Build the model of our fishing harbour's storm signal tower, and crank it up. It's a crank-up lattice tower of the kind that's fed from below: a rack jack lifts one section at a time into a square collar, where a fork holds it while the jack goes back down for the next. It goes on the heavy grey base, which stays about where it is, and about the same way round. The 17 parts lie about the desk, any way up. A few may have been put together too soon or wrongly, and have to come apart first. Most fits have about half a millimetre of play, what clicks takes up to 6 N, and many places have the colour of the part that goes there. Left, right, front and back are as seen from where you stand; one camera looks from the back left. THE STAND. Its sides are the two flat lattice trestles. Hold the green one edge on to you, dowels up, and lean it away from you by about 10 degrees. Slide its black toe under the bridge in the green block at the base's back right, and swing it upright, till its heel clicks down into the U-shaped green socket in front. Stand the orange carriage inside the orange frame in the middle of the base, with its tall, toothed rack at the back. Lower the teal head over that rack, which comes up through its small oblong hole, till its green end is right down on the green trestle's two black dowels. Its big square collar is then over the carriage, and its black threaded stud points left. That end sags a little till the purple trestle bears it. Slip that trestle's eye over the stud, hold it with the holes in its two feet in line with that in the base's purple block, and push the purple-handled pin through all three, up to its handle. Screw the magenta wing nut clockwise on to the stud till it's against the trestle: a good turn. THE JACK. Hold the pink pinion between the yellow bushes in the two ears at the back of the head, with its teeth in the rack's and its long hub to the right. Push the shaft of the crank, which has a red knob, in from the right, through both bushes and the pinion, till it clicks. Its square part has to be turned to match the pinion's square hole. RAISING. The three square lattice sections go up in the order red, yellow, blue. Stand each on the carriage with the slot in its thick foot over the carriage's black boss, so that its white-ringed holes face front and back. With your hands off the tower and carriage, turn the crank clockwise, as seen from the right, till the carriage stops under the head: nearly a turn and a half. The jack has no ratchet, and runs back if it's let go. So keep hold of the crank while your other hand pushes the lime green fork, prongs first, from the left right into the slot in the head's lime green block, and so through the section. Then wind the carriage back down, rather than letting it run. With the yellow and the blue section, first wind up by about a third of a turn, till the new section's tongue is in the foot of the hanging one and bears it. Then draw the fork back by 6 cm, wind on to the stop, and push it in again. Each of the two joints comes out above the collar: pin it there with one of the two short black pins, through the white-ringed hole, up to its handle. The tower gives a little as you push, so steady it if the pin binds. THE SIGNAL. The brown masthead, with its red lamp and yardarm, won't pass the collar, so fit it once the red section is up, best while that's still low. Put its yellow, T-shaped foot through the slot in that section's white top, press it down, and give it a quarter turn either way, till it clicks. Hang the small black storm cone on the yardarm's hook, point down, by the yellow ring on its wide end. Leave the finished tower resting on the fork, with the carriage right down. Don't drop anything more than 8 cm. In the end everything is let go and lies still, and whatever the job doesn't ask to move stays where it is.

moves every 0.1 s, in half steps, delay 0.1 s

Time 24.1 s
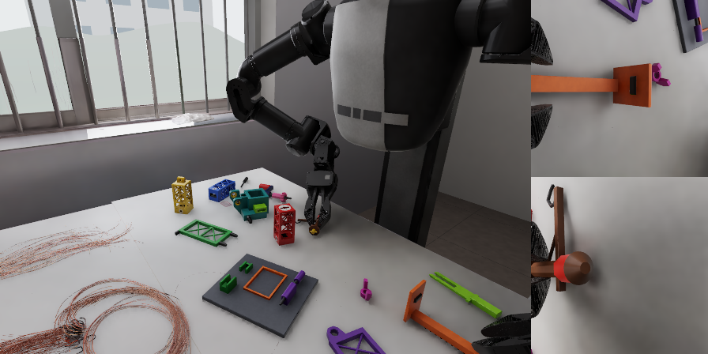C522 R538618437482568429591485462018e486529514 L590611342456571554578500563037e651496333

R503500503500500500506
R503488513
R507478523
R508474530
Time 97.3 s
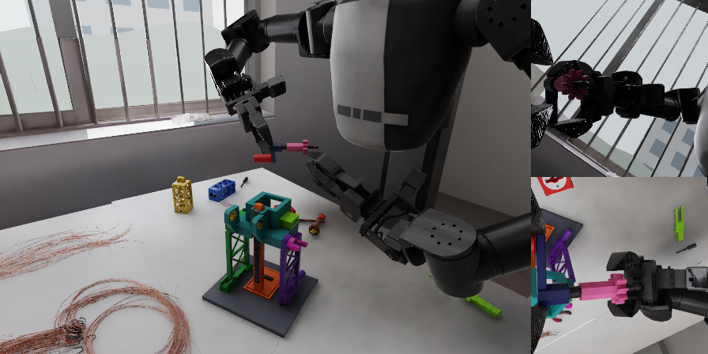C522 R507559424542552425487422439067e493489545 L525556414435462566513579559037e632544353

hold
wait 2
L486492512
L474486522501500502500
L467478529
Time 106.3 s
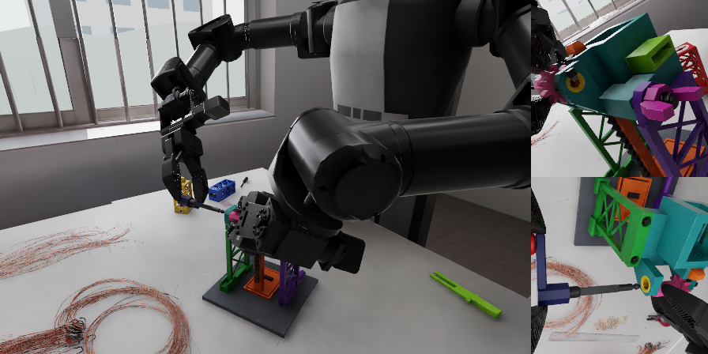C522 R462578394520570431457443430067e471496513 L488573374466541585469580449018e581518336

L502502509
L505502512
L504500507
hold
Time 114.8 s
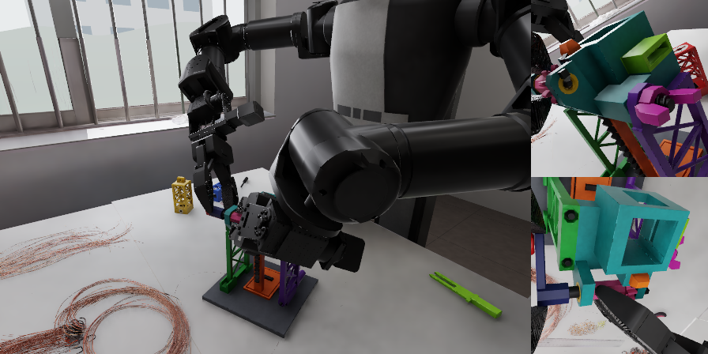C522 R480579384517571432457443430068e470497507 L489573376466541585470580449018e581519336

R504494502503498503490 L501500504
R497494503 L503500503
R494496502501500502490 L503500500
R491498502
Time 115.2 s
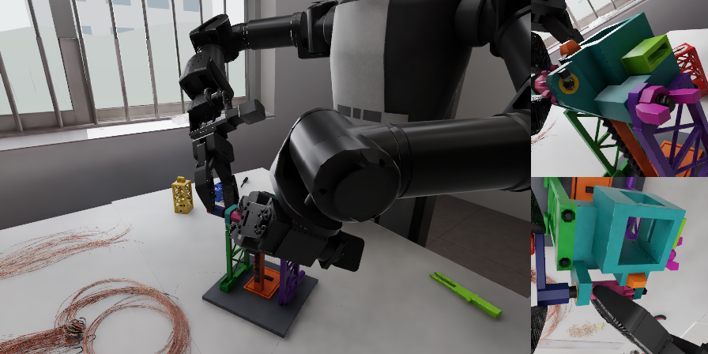C522 R480578384517572433459443429067e469496507 L489573376466541585469580449018e582519336

R493500501
R493500501
R493500501
R493500501
R493500501
R493500501
R493500501
R493500501
R496500498
R500500497 L500502500
R503500495 L497500500
R508500493 L496500501
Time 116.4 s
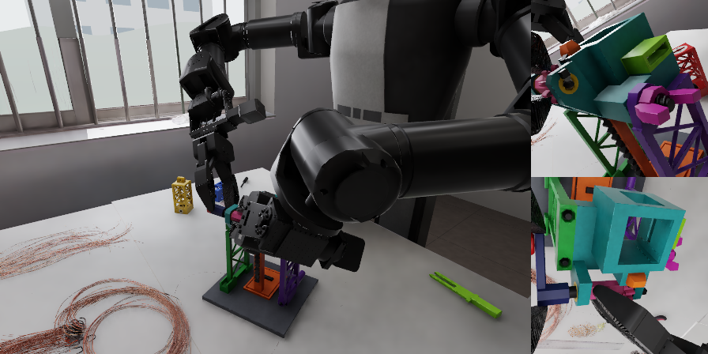C522 R480578384517572433459444429067e469496507 L489573376466541585469580449018e582519336

R509500492 L495500504
R512500492 L494500505
R516500491 L494498508
R519498491 L494498508
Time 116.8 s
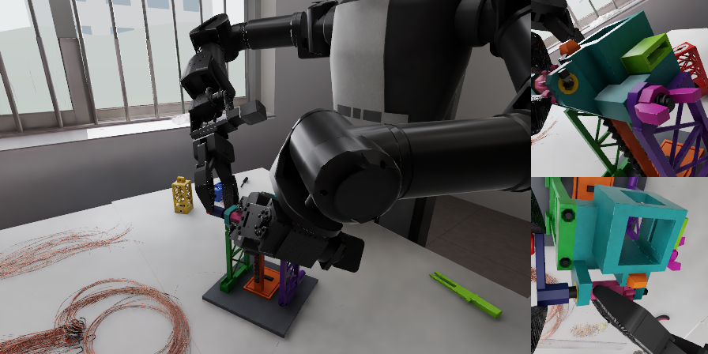C522 R480579384515573433458444429067e469496506 L489573376466541585469580449018e582519336

R519498491 L495498507
R518498493 L495498507
R518496493 L495498507
R518496493 L495498507
R518498493 L495498507
R518498493 L495498507
R518496493 L495498507
R518496493 L495498507
R522498492 L494496508
R525498492 L492494509
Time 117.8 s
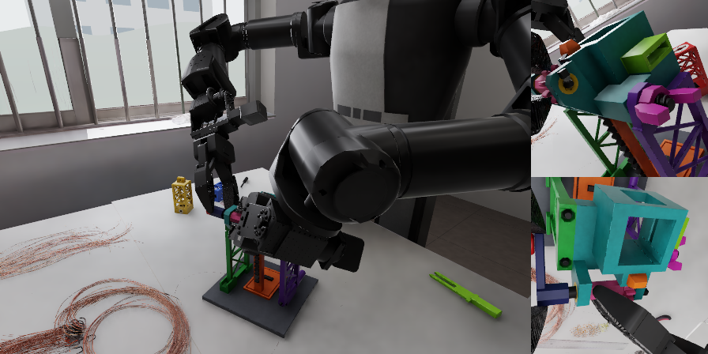C522 R480579383515573433458444429067e469496506 L488573376466541585470580449018e581519336

R527496492500496497490 L492492509
R530496492500494497490 L491492511501502504490
R530496492499494496490 L491490511
R532496491499494496490 L491490511
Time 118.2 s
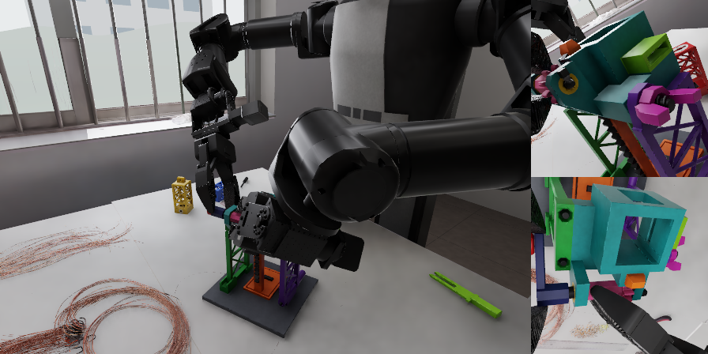C522 R481579383514574434458444429067e469496506 L488573376466541585470580449018e581519336

R530496492499494496490 L491490511
R530496492497494497490 L491490511
R529496493497494497490 L491490511
R527498495497494497490 L491490511
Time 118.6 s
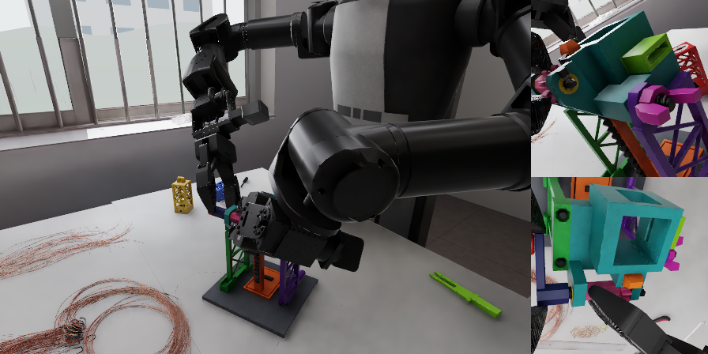C522 R481579383515573434458444429067e469496505 L488573376466541585469580449018e581519336

R524498495 L492490509
R524498495 L492490509
R523498496 L492490509
R523498496 L492490509
R520498496500496497514 L492492507501502502514
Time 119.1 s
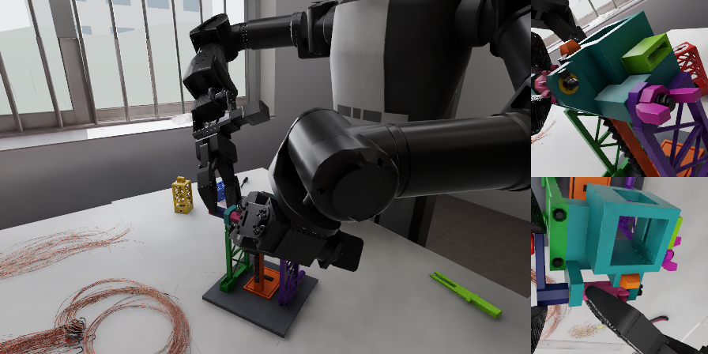C522 R482579383515573433458444429067e469496505 L488573376466541585469580449018e581519336

R516498497500498497508 L494494505501502502508
R511498498500498497506 L495496504501500502505
R501500502 L500500500
R497500500500502500500 L502502499
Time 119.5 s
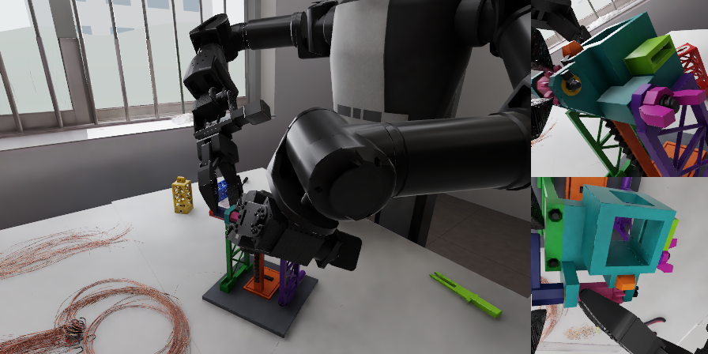C522 R483579383516573434459444428075e469496505 L488573376466541585469580449025e581519336

R497500500
R504498499
R504498499
R504500499
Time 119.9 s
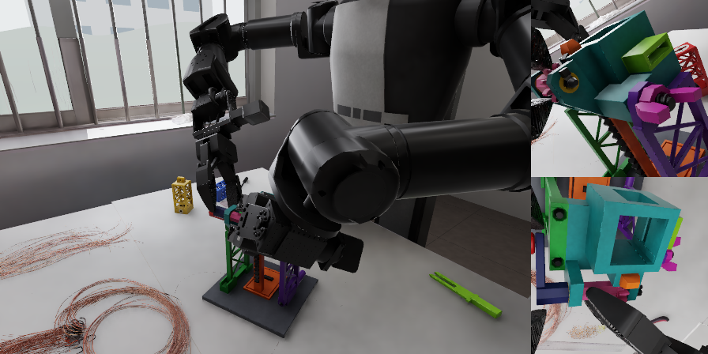C522 R482579383515573434458444429075e469496506 L488573376466541585469580449025e581519336

R506500498
R504500499
R504500499
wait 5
R498488510 L505494488
R494478521 L512488474
R488470526 L513484460
R488468526 L514484456499498498500
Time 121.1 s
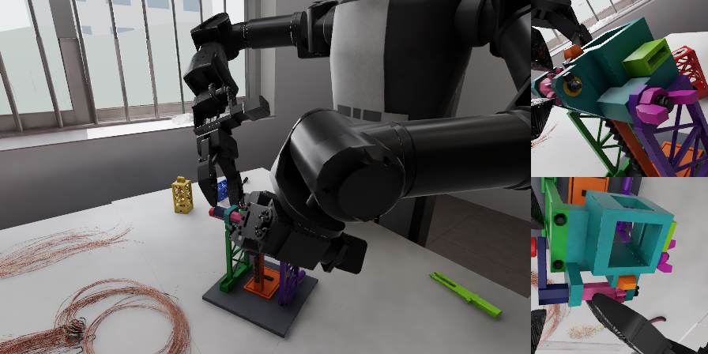C522 R482576385516573434458444428075e470495508 L490571374467540585468581450025e582518335

R505480536507484496486 L525486446502482487512
R520492547516470491486 L537490436507466478512
R528508566525458486489 L572506434515458471509
R544520584534448481495 L600522442521456466500
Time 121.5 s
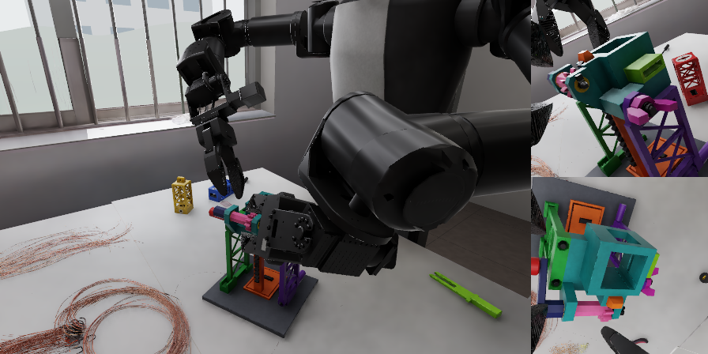C522 R487573394531577444468453418064e470493510 L496569364458541581485585450034e591517332

R549540590535444480500 L619542454521458460500
R555552590536442477500 L621548466521462460500
R554572583537448478500 L626554480521468460500e616490497
R549580571534452481500 L630560488521470457500e612474498
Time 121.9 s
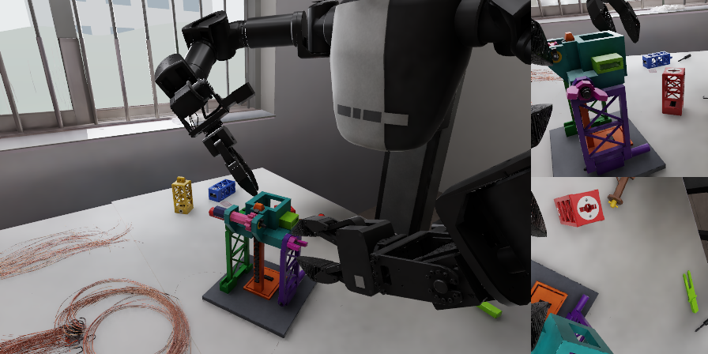C522 R499580413560579484502478402062e468496499 L517576356446541574522591465036e614521331

R540574558529462485500 L635566496519472452500
R531566545526470490500 L636566501520474450500
R519546531519480494500 L636560503522478452500
R514534522513486497500 L634558505522478452500
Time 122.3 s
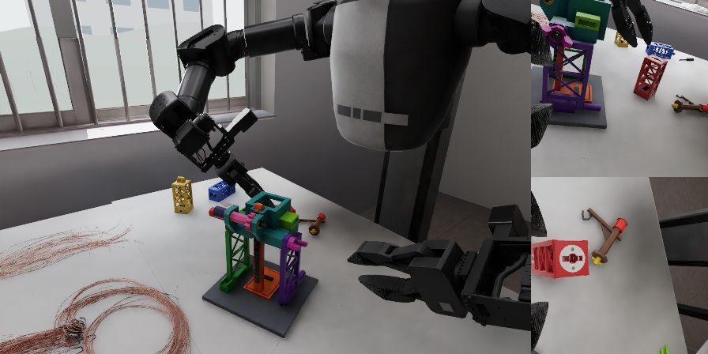C522 R508593423567572516528496404062e469505482 L543587355446547570555582487036e633516331

R503518513507494499500 L633556503523478451500
R501508504 L636554503523480451500
R497502503 L636552503524480452500
R497502503 L636548503524480455500
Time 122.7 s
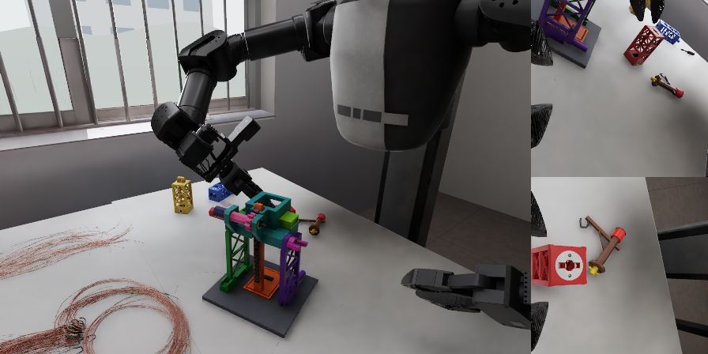C522 R509596425567571522532499405062e470508478 L568597356452552570580559510036e642511333

R498502504 L637546505524482455500
R498502504 L639544504524482455500
R497502503 L632542505521480457500
L626540507520480459500
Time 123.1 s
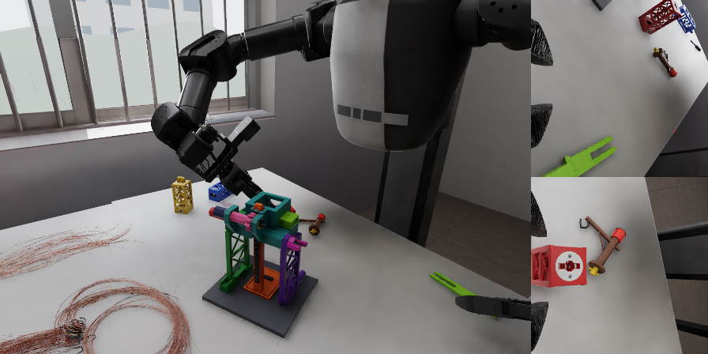C522 R509596425567571522532499405062e470508478 L594606356458554573591529531036e646512335

L607530510518484466500
L591526510516488473500
L563516509511492482500e514524519
L546514507507494486500e514514517
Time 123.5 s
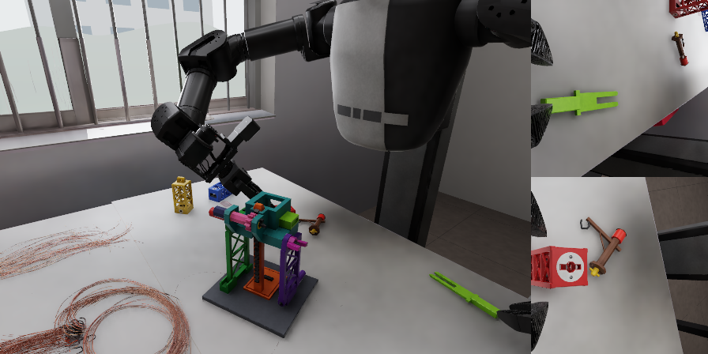C522 R509596425567571522532499405062e470508478 L613611358462553575590505543036e648515338

L516504500503494495500
L507502499
hold
hold
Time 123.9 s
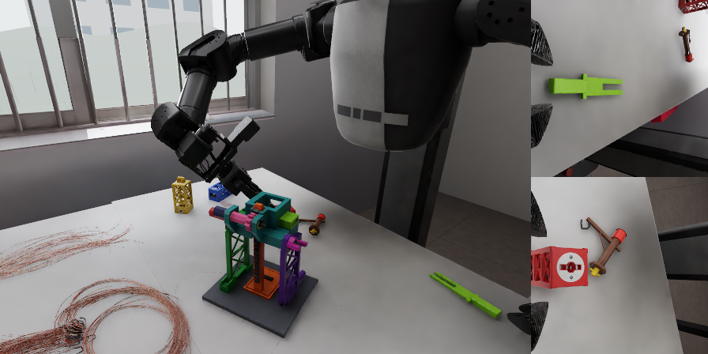C522 R509596425567571522532500405062e470508478 L617613358462553576589500545036e650517340

hold
hold
R512512505
R522526510501502502500
R530534513
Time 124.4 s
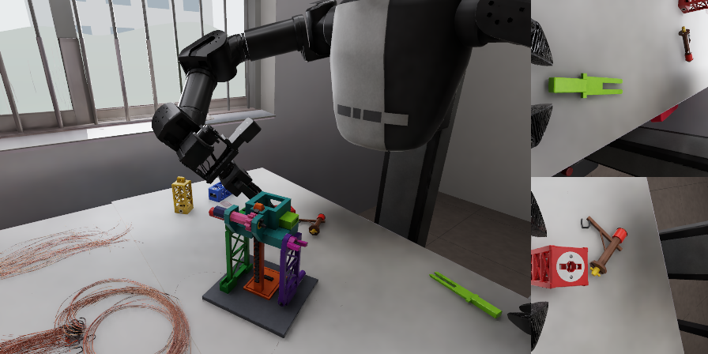C522 R510598426567571522531500405062e470509479 L617612358462553576589500545036e650517340

R532534515
R529528512
R524522509
R514512504500500500467
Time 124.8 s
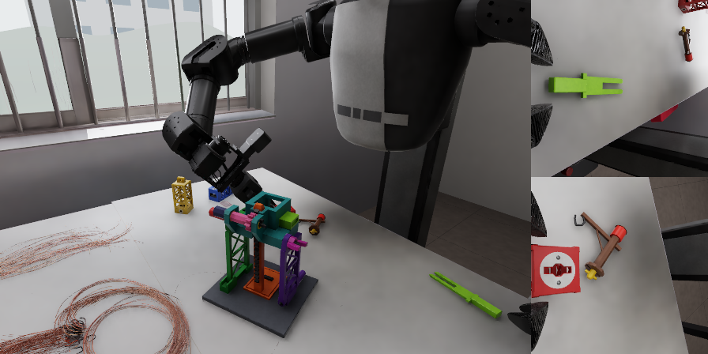C522 R515604428567571522531500405062e471511479 L617612358462553576589500545036e650517340

R507504502500500500467
R503500497500500500474
R502500499500500500486
R502500499500500500486
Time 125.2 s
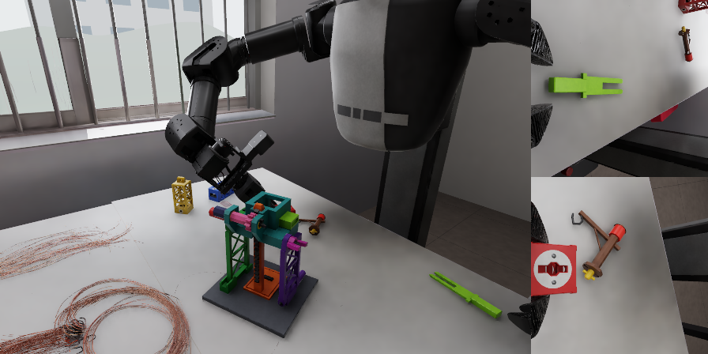C522 R516605429567571522531500405043e471511480 L617612358462553576589500545036e650517340

R500500500500500500486
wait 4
R500484500
R500470500
R497462497498506501490
R496464498497510500490
R494466502496530498490
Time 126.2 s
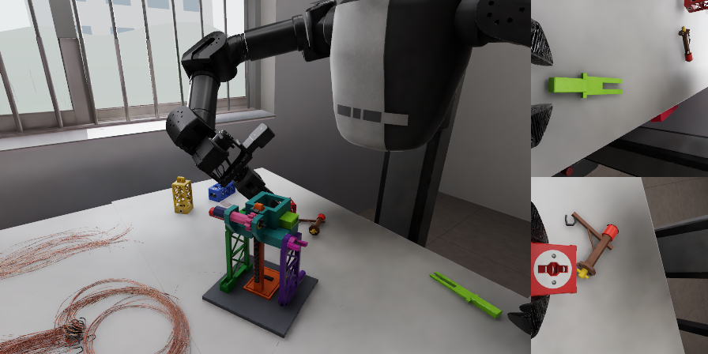C522 R516600429567571520528501404043e470508484 L617612358462553576589500545036e650517340

R491470505496550501490
R489466515493564501490
R490460516492570499490
R490462519492574499490
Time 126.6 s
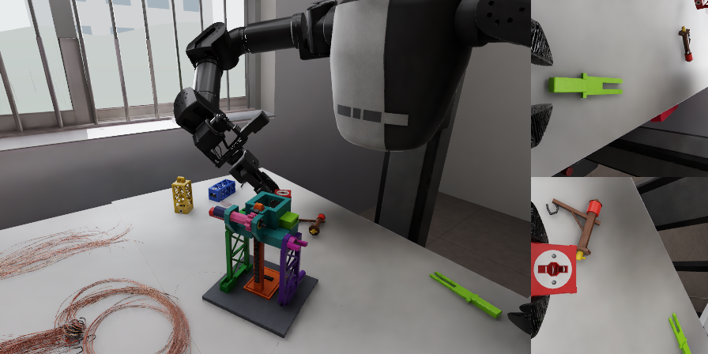C522 R514594430569572490489497401043e471501506 L617612358462553576589500545036e650517340

R492462515492576499490
R496466511490576498490
R495468504490574498490
R500482494492574494490
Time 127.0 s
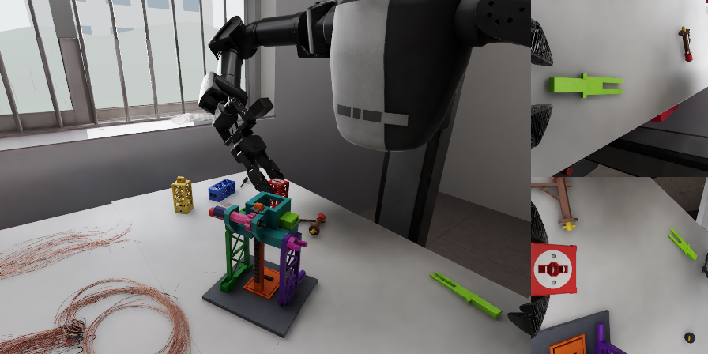C522 R511588431551570450437490423043e483494534 L617612358462553576589500545036e650517340

R500492482492574491490
R505508466494568487490
R505520451495562486490
R509530437501556486490
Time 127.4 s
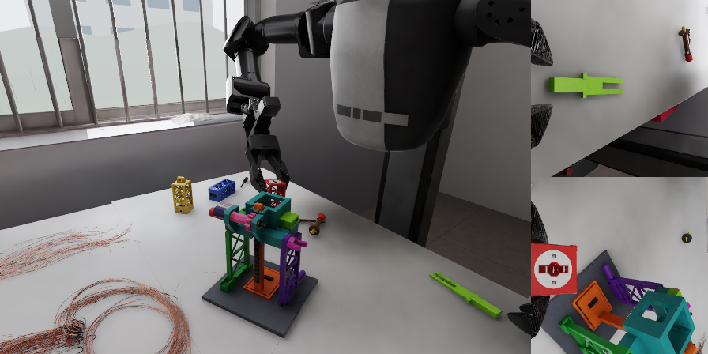C522 R508588425520564426406492468043e490494541 L617612358462553576589500545036e650517340

R510536430504552486490
R512534423504546489490
R507536422506544492490
R505524427507534496490
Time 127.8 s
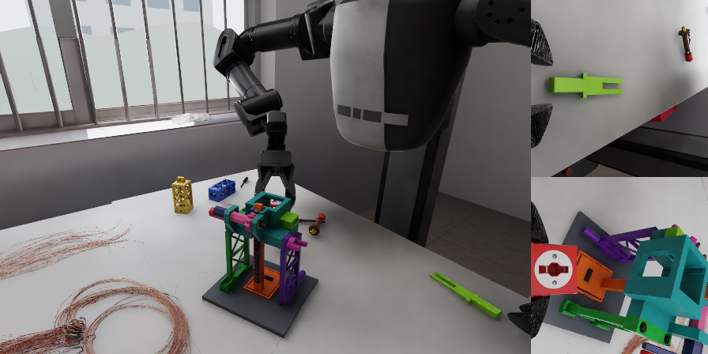C522 R508595411494566425400500507044e479503524 L617612358462553576589500545036e650517340

R506516434509526498490e473544396
R501508449506518500490e484528421
R498500462503512500490
R493498480501506502490
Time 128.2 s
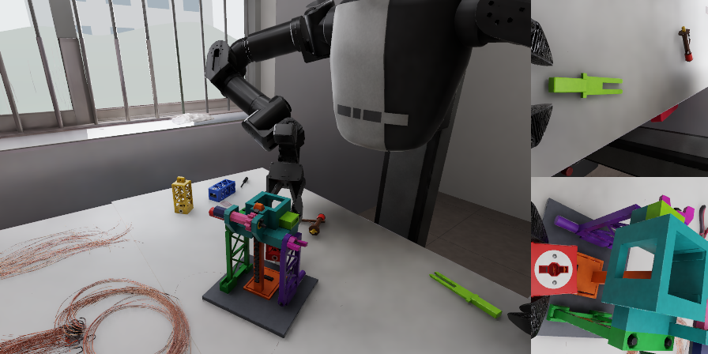C522 R509599400483571432403500525044e473512506 L617612358462553576589500545036e650517340

R498496489
R495498497
R497498497
R496498498
R496498498
R497498497
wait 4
R493500480500512500490
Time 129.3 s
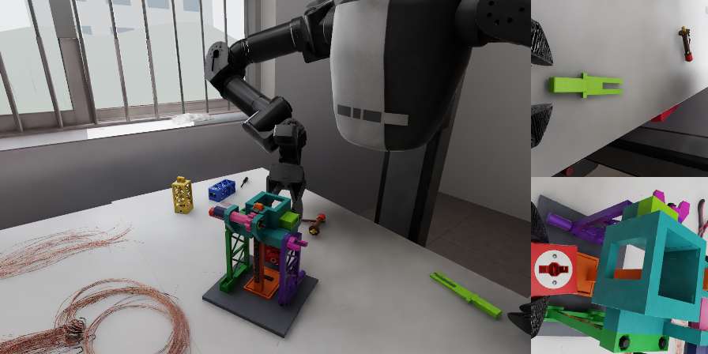C522 R509599398481571432404500526044e473514502 L617612358462553576589500545036e650517340

R489502460500524500490
R491500441499528498490
R489502438500532497490
R488500450499518498490
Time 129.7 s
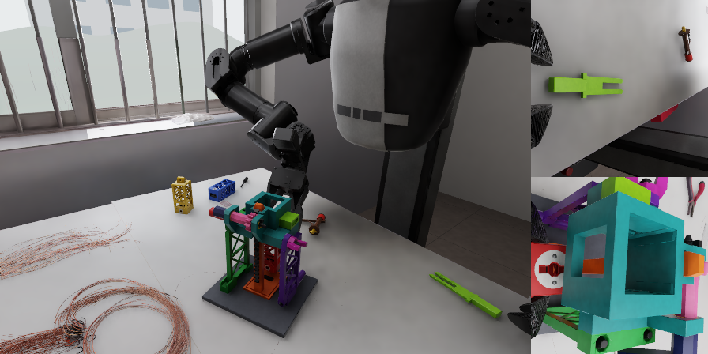C522 R505599390469571437410499543044e474519494 L617612358462553576589500545036e650517340

R493502464
R491504487
R498500494
hold
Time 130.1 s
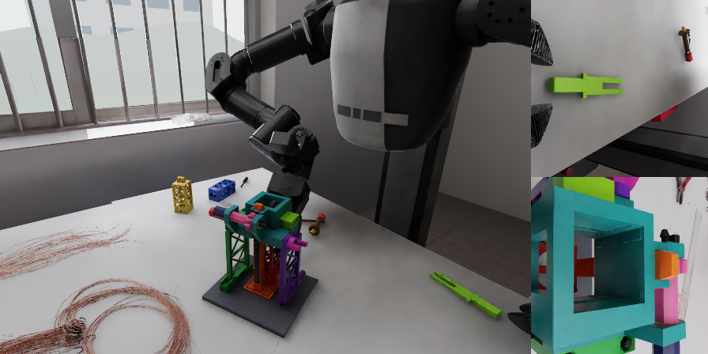C522 R503599383466571438412500548044e475521487 L617612358462553576589500545036e650517340

hold
R503500500502500499490
R504500499
hold
hold
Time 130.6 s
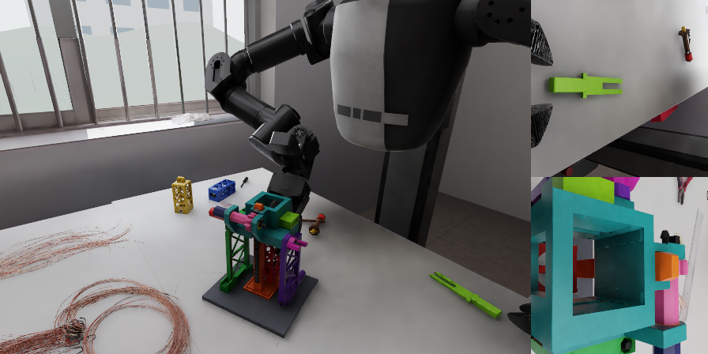C522 R504599383467571438412500548044e475521487 L617612358462553576589500545036e650517340

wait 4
R500502500
R499506498
R500510500
R500510500
R501510502
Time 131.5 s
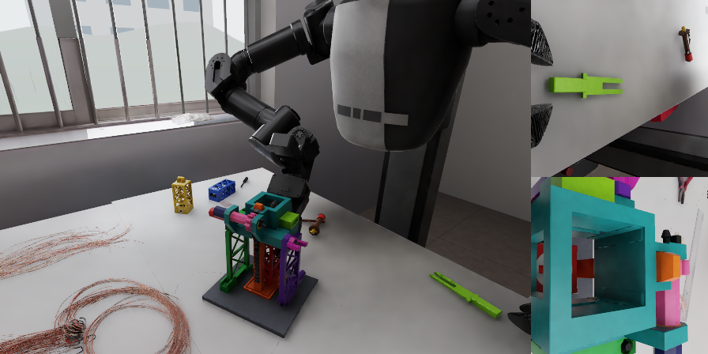C522 R503600383466571438412500548044e475522487 L617612358462553576589500545036e650517340

R501512502
R503510503
R502508506
R502508506
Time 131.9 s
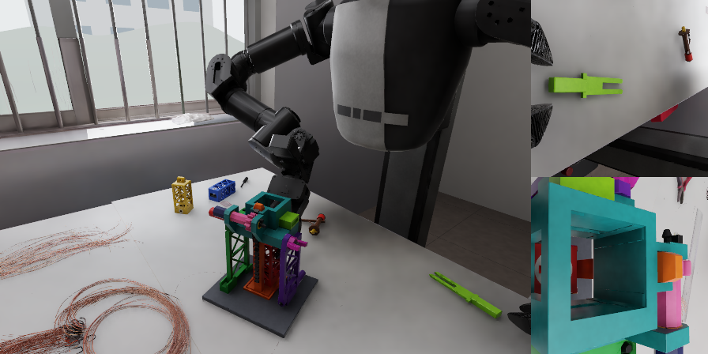C522 R503600382466571438412500548044e476522486 L617612358462553576589500545036e650517340

R502508506
R502508506
R502508506
R500500500
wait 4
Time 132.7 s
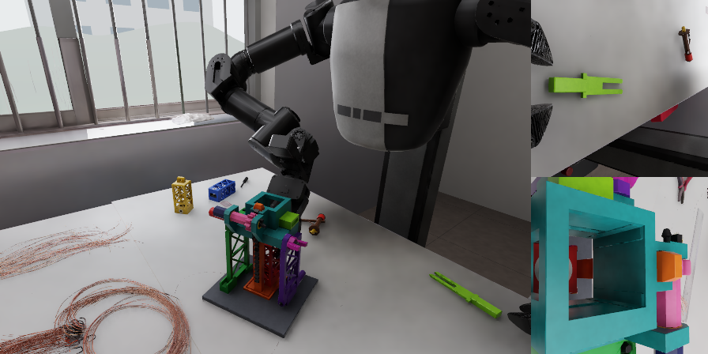C522 R503600382467571438412500548044e475522486 L617612358462553576589500545036e650517340

R501498502498502501490
R501494504497502503490
R505494506
R504494507
R501496504
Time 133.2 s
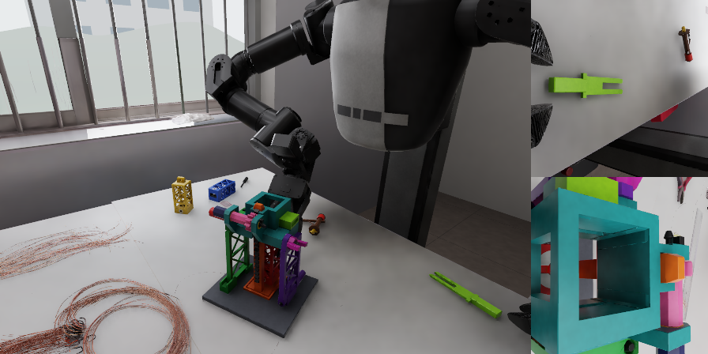C522 R504600383466570438412500548044e476522487 L617612358462553576589500545036e650517340

hold
R499496498
R499496498
R499496498
hold
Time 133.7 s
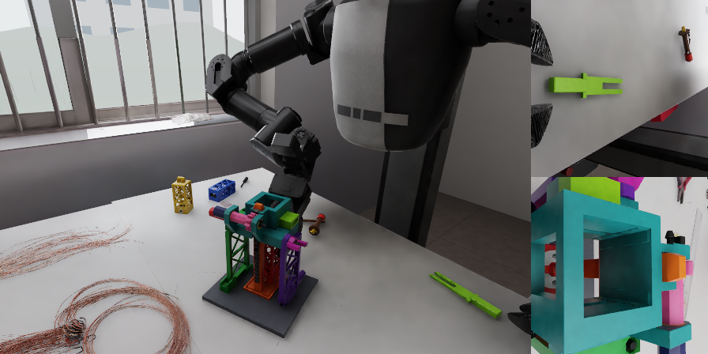C522 R504600384465570438412500548044e476522487 L617612358462553576589500545036e650517340

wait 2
R499504498
R499508498
R500508500
R502508499
R502510499
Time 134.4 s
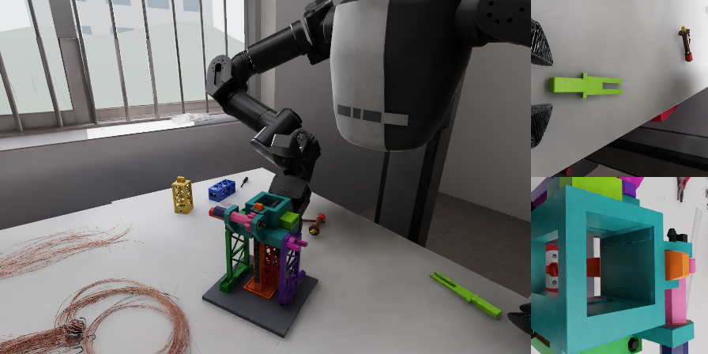C522 R504600384465570438413500549044e476523487 L617612358462553576589500545036e650517340

R502508499
R500506500
R500504500
R500504500
R500504500
R500504500
R500500500
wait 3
R500500500500500500514
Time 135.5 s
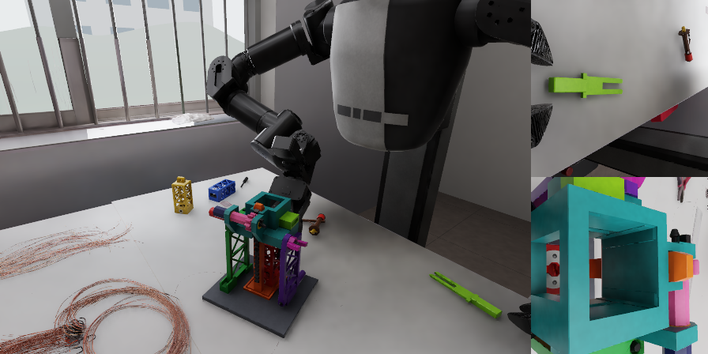C522 R504601383465570437413500549044e476523487 L617612358462553576589500545036e650517340

R500500500500500500514
R500500500500500500512
R501500502500500500505
L493508514
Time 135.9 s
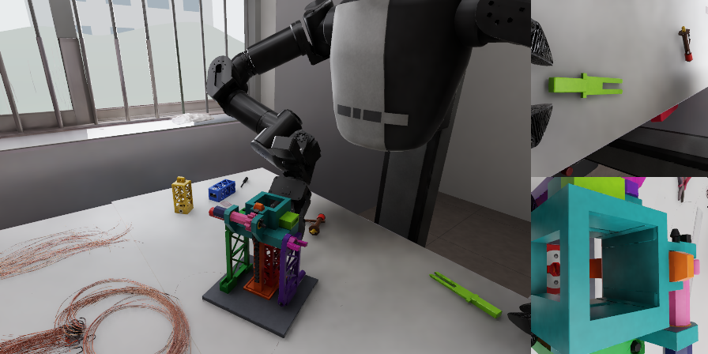C522 R504601383465570438413500549055e476523487 L617612358462553576589500545036e650517340

L485518526
L479522534
L479524534
L481518533
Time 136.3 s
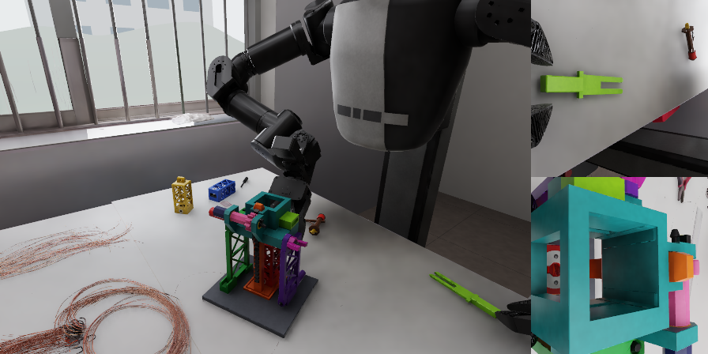C522 R504601383465570437413500549056e476523487 L615616363462554575589500545036e650517340

L485514526e508498503
L491508514498500501471
L495502504498500501471
L497498497500500500479
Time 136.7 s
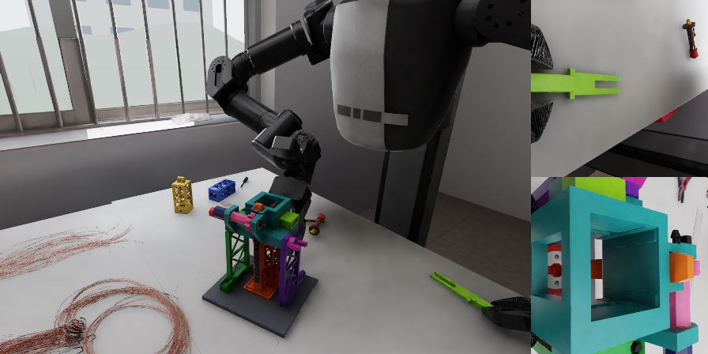C522 R504601383465570437413500549056e476523487 L613619368462553576589500545029e650518340

L500500497499500498491
L500500497499500498491
L500500497500500500491
hold
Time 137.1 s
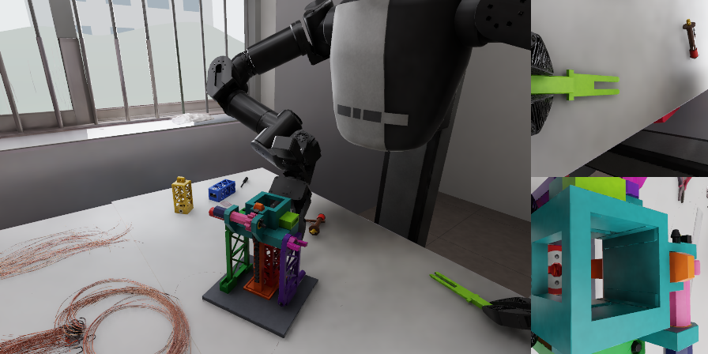C522 R504601384465570438413500549056e476523487 L613619368462554576589500545018e650517340

hold
hold
hold
R505488509 L500484500
R510478518 L500468500
